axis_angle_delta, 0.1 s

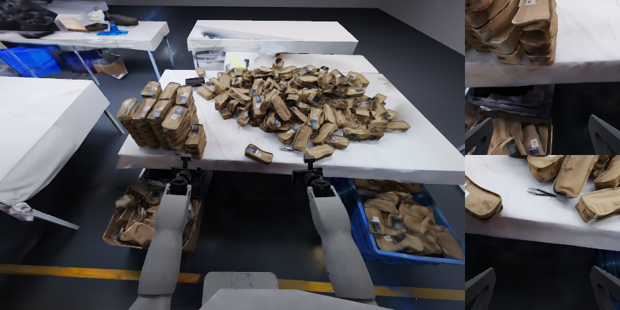R 597 -301 201, 78 -8 -62, 1 -99 14, 89. L 605 286 204, 79 8 -61, -1 -99 -14, 89. Base. Camera 161 59 926, 60 0 -80, 1 -100 0

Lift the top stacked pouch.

right position: 0.0 -0.1 0.0
base: 0.1 0.0 0.2
